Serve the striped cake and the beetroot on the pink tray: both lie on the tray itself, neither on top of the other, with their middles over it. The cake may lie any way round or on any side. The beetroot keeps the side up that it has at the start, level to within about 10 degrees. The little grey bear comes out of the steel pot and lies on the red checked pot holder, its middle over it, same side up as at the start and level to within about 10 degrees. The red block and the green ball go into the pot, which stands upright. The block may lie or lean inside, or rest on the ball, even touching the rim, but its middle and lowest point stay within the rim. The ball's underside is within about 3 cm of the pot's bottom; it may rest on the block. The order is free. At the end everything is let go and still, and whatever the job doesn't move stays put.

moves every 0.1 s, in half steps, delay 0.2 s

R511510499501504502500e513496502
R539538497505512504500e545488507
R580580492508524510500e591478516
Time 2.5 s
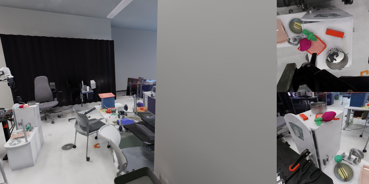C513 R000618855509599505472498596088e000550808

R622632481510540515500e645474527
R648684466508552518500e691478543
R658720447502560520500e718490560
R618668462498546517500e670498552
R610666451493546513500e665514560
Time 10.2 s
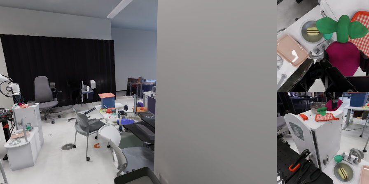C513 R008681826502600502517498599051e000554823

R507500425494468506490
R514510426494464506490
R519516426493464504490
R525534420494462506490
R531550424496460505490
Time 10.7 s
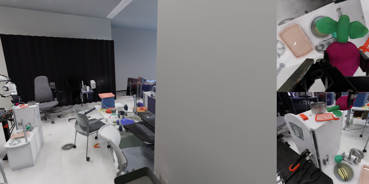C513 R009678810502600502496498600051e000554819

R534556433496462505490
R539568438497462504490
R543576442496462502490
R548578446497462499490
R549586448497462499490
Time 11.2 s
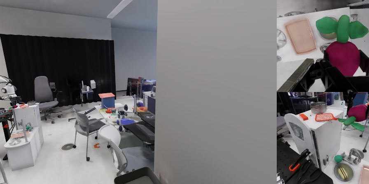C513 R011685796500600501472499596051e000557818

R550590450497462499490
R551594451497462499490
R543572467497474499490
R544574469497474499490
R545578470499472498490
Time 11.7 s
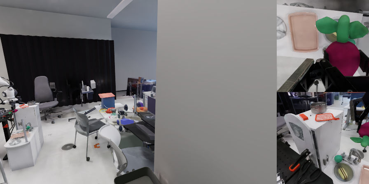C513 R016699787499600500450499587051e000565816

R548586467499468498490
R543576470499474498490
R542582468499474498490
R544588469499474498490
R547596469501472497490
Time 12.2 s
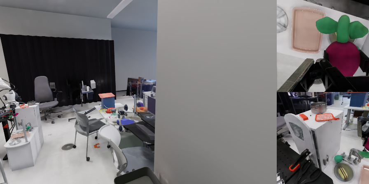C513 R020711781499600500436499577051e000573813

R543582474499476498490
R541588475499478498490
R541592475499476498490
R543598474501474497490
R540586478500480496490
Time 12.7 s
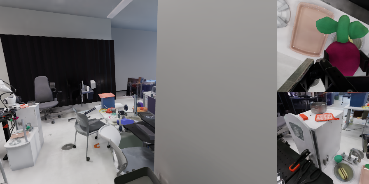C513 R023725775498600500425499566051e000584808

R538590477498482496490
R538594477498482496490
R539602479499480498490
R533588482499482498490
R533594482496484497490
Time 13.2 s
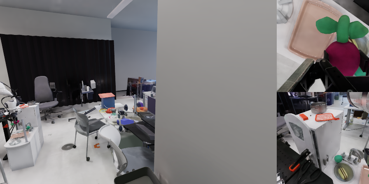C513 R026739771499600501417499556051e000595804

R532598483496484497490
R532606483496484497490
R529592486496486497490
R528598485496488497490
R527602487496490497490
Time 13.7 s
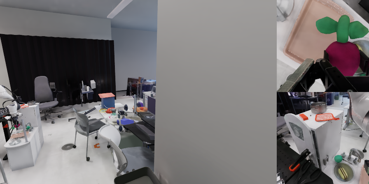C513 R028754769499600501413498549051e000608800

R526606490496490497490
R525594491496492497490
R523588492496494497490
R524578494497496495490
R522570495497496495490
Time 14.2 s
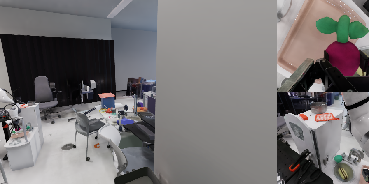C513 R029769767498600501411498545051e000622798

R520562496498496496490
R519554497
R517546498
R515540499
R513538499
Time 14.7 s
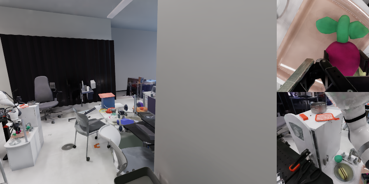C513 R030778767499600501411499545051e000632796

R512536500
R510536501
R508532502
R508526502
R507520501
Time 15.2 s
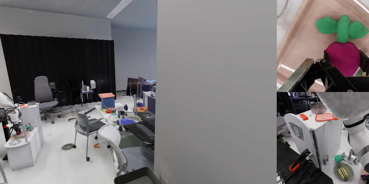C513 R031782766500600501410499545051e000637796

R507516501
R505514502
R505514502
R504514503
R501510502498502501520
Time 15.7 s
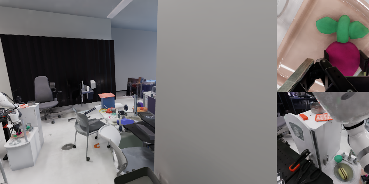C513 R032783766500600501410500544051e000639796

R501506502498502501520
R499502503498502501520
R499498503500502500512
hold
R498496501
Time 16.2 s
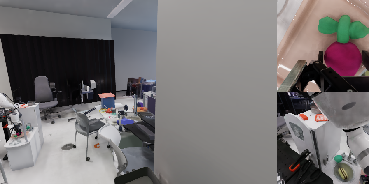C513 R032785766500600500410500544070e000641796

R498496501
R498496501
R498496501
R498496501
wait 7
R496498502
R496500502
hold
hold
hold
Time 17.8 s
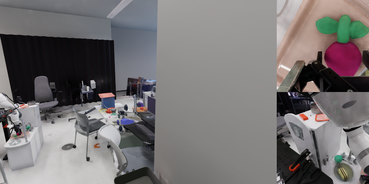C513 R032785766500600500410500544071e000641796

hold
hold
R499464503500502500500
R498426501501506502500
R492418507500522504500
R485422510502538508500
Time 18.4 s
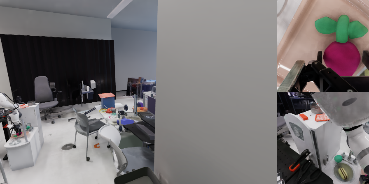C513 R032784767500600500410500544071e000639796

R472446515504548511500
R466468517503554514500
R464484513501554515500
R466492512501556515500
R470494512501556513500
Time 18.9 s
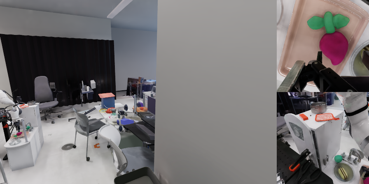C513 R031772769496600503423495564071e000627798

R474494510502556512500
R475492509502556512500
R477492508502556512500
R478492510502556512500
R479494512502556512500
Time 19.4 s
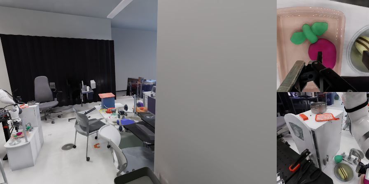C513 R026772773490599507451489586071e000625800

R480494513503556514500
R480496513503556514500
R482496512502556512500
R483498511502556512500
R483498511501556513500
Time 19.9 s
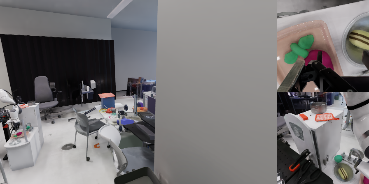C513 R022771776487598514485484598071e000624801

R484500513501556515500
R487500514503556514500
R487502514502556512500
R489502513502556512500
R487504514502556512500
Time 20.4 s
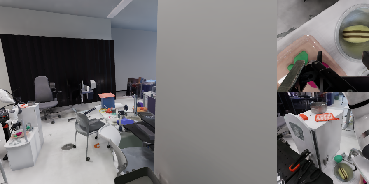C513 R020772779486597521520482596071e000624801

R490504515503556514500
R490504515503556514500
R492506514503556514500
R492506514502556512500
R493508516502556512500
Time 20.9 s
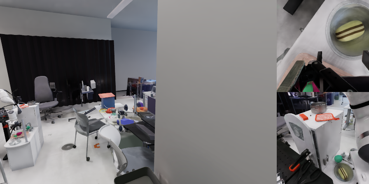C513 R018773783488595528554483583071e000624802

R493510516502556512500
R495512516502556512500
R497512515501556513500
R501514513500556512500
R501516513500556512500
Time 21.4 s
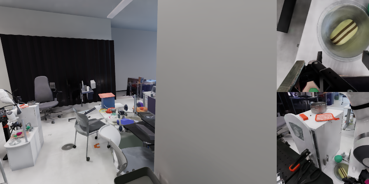C513 R017774787491593535580486559071e000624802

R502518512499556510500
R502520512499556510500
R503522514500558509500
R503524514500558509500
R504526516500558509500
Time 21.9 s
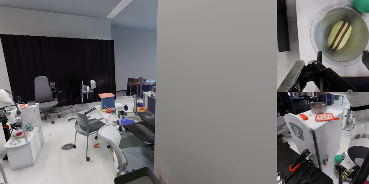C513 R016776791496592539596493528071e000624803

R504530516499558510500
R505534513498546508500
R506538511497534506500
R506538506497526504500
R508540502496520502500
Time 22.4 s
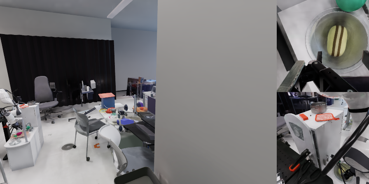C513 R016779796502591541600499496071e000624804

R509540500496518502500
R511538499496516500500
R512538498496516500500
R514536497497512499500
R515532494496510497500
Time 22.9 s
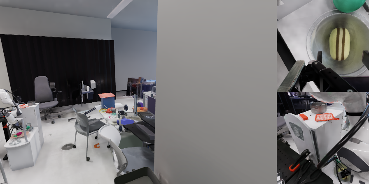C513 R015782798504591541599502485071e000626805

R518528490496506497500
R519524489496506497500
R519524489496504497500
R519524489496504497500
R517522489
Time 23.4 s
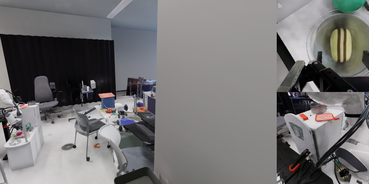C513 R014783799504591541598503482071e000627806

R511518491
R509510495
R505502497
R504496498
R499494498
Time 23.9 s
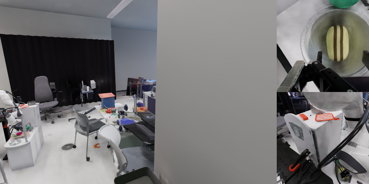C513 R016787798506592539598502481071e000630806

R497494499
R495496498
R495496498
R495496498
R496496500
R496496502
R495496503
R495496503
R498520513
R500540521500500500500
R504548523
R508558527
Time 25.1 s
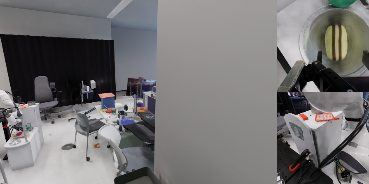C513 R017787798506592539598502480071e000631806

R515560524
R520558519
R519552514
R520546512
R521540509
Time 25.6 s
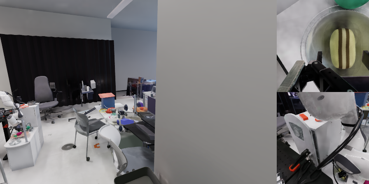C513 R015794802505592540598503481071e000637807

R521536509
R519534510
R517534511
R516532509
R515526506
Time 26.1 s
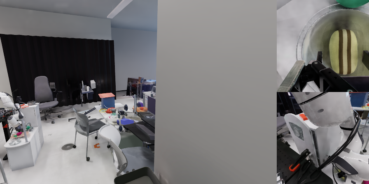C513 R016798803505592540598503481071e000642808

R515522503
R514518501
R514516501
R513514502
R510514501
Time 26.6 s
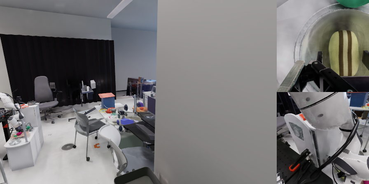C513 R017800804505592540598503481071e000644808

R505512502
R503506501
hold
hold
hold
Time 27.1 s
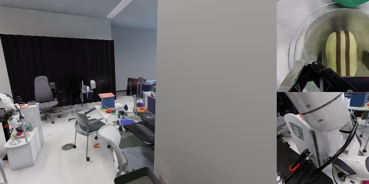C513 R018802804507592539598501480071e000647808

R497496499
R496498500
R496498500
R497498499
R497498499
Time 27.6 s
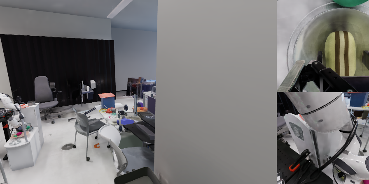C513 R019802804507592539598501480071e000647808

R497498499
hold
R497498499500502500460
R497498499500502500460
R497498499500502500460
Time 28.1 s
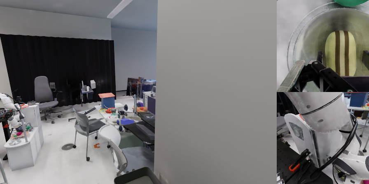C513 R018802804507592539598501480069e000647808

R498498501500500500460
R496498502500500500460
R496498502500500500460
R496496502500500500460
R498496501500500500460
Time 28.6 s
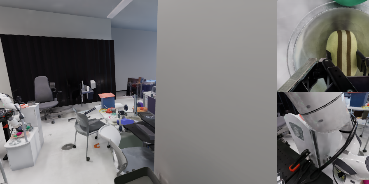C513 R018802804507592539598501480044e000647808

R498496501
R500496500
hold
hold
R499462485
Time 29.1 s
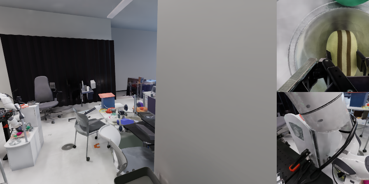C513 R018802804507592539598501480044e000646808

R495426471
R492386452
R488356441
R483342432501498497490
R478338430
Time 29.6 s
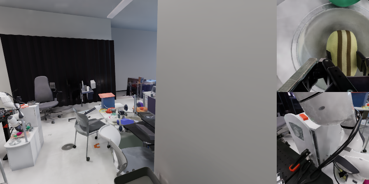C513 R019794800508592538598501479044e000638807

R483352420498496496490
R493368413495496496490
R518408421492494493490
R541442438491494491490
R562470450491494491490
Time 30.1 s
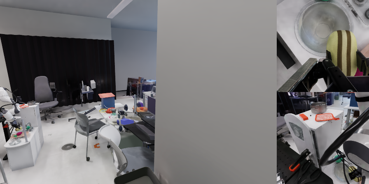C513 R020768783512593534597495477044e000616802

R553490468493494495490
R571500468492494493490
R586508466489496492490
R602512462486498492490
R587518468487498493490
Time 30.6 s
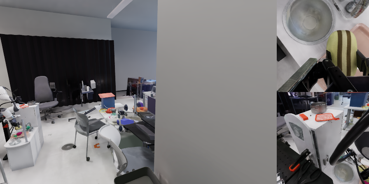C513 R028760776517594530597489479044e000612801

R590534469487498493490
R593548469486498492490
R600556466484498493490
R585552472487498493490
R565564480488498495490
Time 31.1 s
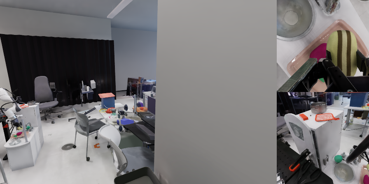C513 R042760771522594525596482480044e000620801

R546570488492498498490
R536572491495498498490
R533568493495498498490
R530558493
R528548494
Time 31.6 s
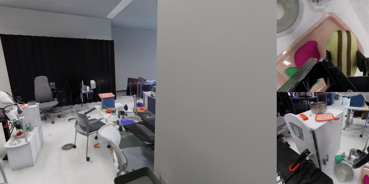C513 R048768769524595521596480481044e000633800

R527540494
R525536495
R522534499
R521530500
R513524499
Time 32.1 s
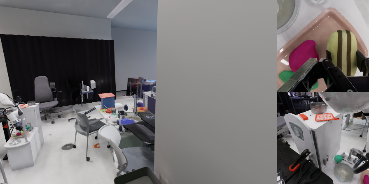C513 R050774768525595520596479481044e000641800

R508520498
R506516499
R509512500
R510512501
R511512503
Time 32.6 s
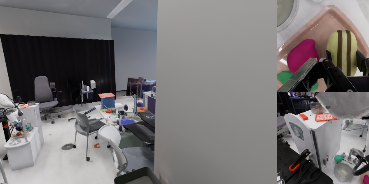C513 R050776767525595520596479481044e000643799

R511512503497496499523
R511512503497496499523
R511510503497496499523
R514506504497498499515
R514500504499498498506
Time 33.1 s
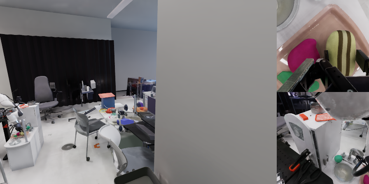C513 R049777767525595520596479481056e000644799

R514496504
R508494502
R503496501
R497498499
R496498500
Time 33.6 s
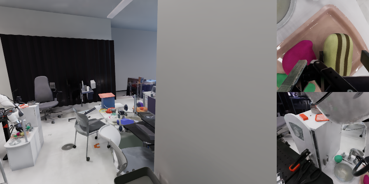C513 R052778767526595519596478483067e000647800

R496500500
R496500500
hold
hold
hold
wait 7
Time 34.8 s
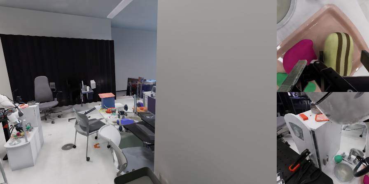C513 R051778767525595519596478482067e000646799

R501496502
R501496502
R501496502
R491458496
R481422490
R470378496500498500476
R463346507498496501476
R457334538496492502479
R452334565496490502490
R453382560495492503500
